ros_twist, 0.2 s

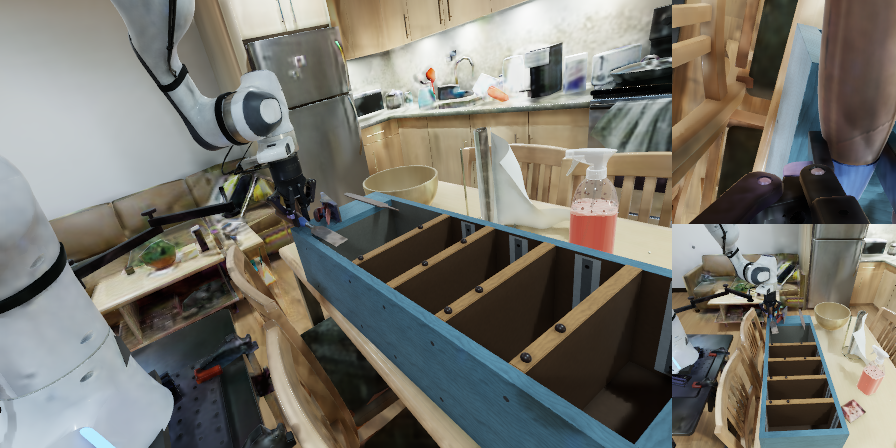R 445 287 195, 0 1 -100, 99 14 0, 28. Camera 164 -440 483, 42 82 -39, 81 -53 -24

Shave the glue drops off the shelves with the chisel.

twist: {linear: {x: -0.013, y: -0.089, z: 0.145}, angular: {x: -0.01, y: 0.02, z: 0.15}}
gripper: {position: 0.000}
